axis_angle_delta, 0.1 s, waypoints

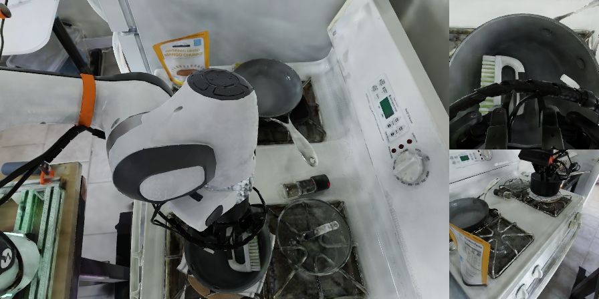R 574 -37 131, -1 -31 -95, -100 3 0, 29. Camera 557 -130 687, 6 45 -89, 99 -12 0

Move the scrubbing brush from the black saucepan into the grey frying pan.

position: 0.0 -0.3 -1.1; rotation: 0.80 -0.31 0.51 0.3; gripper: 3.0
